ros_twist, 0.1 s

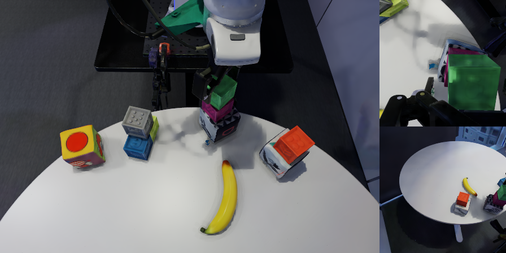R 353 41 169, 1 0 -100, -73 68 -1, 88. Camera 673 -19 615, -45 -1 -89, -2 100 0

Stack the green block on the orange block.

twist: {linear: {x: 0.000, y: 0.000, z: 0.000}, angular: {x: 0.00, y: 0.00, z: 0.00}}
gripper: {position: 0.088}
